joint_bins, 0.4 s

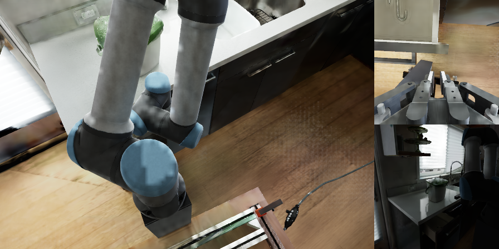R joints -230 -46 157 -199 -89 -60, 269 -105 7, 0 2 -100, 18 -98 -2, 12. Camera -204 0 849, 47 -20 -86, -41 -91 -1

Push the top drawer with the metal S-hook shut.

88 152 120 180 154 82 34
